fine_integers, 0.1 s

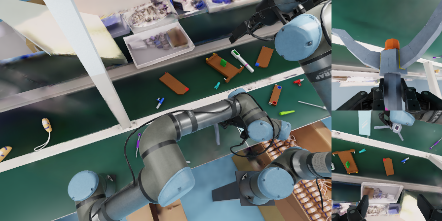R 448 -218 549, 27 30 -92, -56 82 10, 88. L 335 -204 165, 50 67 -55, -78 62 4, 32. Camera -80 39 1008, 46 1 -89, -1 -100 -2
44809,-21763,54878,-7924,26542,2984,8758,33498,-20413,16530,-9397,19950,5591,3201

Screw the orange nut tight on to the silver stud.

44800,-21758,54877,-7920,26540,2991,8760,33378,-19886,16204,-9735,19825,5679,12
